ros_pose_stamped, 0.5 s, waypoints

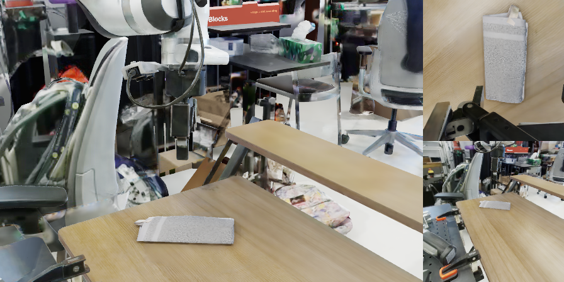R 587 229 143, -12 -17 -98, 55 81 -21, 89. Camera 208 -487 480, 49 80 -35, 85 -52 0
pose: {position: {x: 0.5874, y: 0.2289, z: 0.1428}, orientation: {x: -0.295, y: -0.950, z: 0.098, w: 0.032}}
gripper: {position: 0.0886}

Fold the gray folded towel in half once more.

pose: {position: {x: 0.5894, y: 0.2288, z: 0.1416}, orientation: {x: -0.295, y: -0.950, z: 0.099, w: 0.031}}
gripper: {position: 0.0888}
